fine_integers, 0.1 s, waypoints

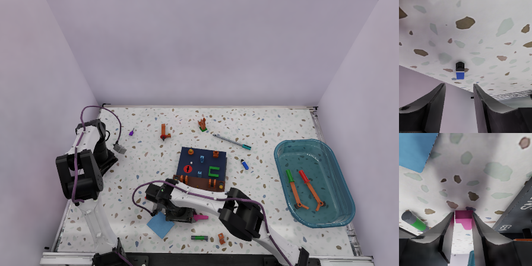R 175 52 13, -1 -15 -99, 100 -9 0, 23. L 332 462 49, -23 15 -96, -57 -82 1, 39. Camera -94 14 996, 56 1 -83, 1 -100 -1
17536,5212,1319,22434,20409,-1695,2325,33236,46187,4868,-29034,9059,4018,3899

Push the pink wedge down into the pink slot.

17537,5216,3820,22541,20250,-1730,0,33180,46218,4826,-29075,8965,4048,3974
